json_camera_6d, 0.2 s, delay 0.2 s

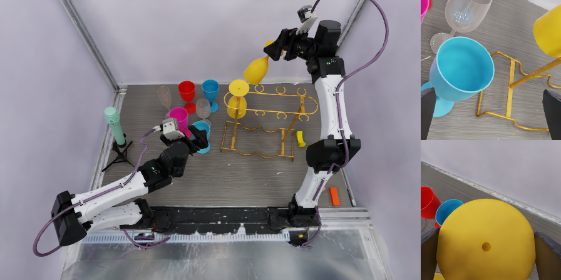R 234 -338 802, -58 -60 55, 82 -38 44, 75. L -64 -21 833, 16 -74 65, 86 -22 -46, 86. Camera 973, -3 -49 -87
{"right": {"position": [0.234, -0.338, 0.802], "rotation": [0.056, -0.703, -0.709, 0.816, -0.376, 0.439], "gripper": 0.075}, "left": {"position": [-0.064, -0.021, 0.833], "rotation": [-0.482, -0.631, -0.608, 0.862, -0.219, -0.456], "gripper": 0.086}}

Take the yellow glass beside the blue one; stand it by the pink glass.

{"right": {"position": [0.223, -0.365, 0.721], "rotation": [0.446, -0.649, -0.617, 0.732, -0.132, 0.668], "gripper": 0.061}, "left": {"position": [-0.060, -0.056, 0.777], "rotation": [-0.780, -0.527, -0.337, 0.569, -0.375, -0.732], "gripper": 0.087}}
